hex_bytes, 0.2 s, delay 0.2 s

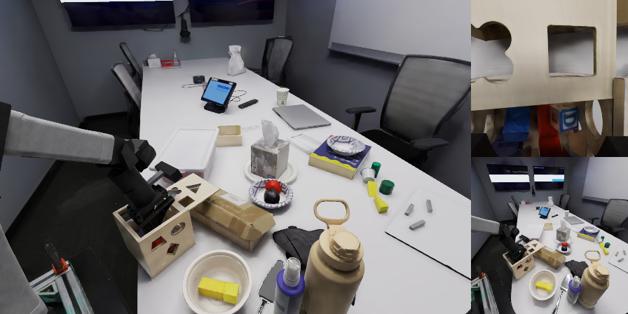R -239 476 406, 31 95 8, 68 -16 -71, 38. Camera 561, -2 52 85, 100 4 0

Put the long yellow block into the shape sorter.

8398366FD8008008007A6
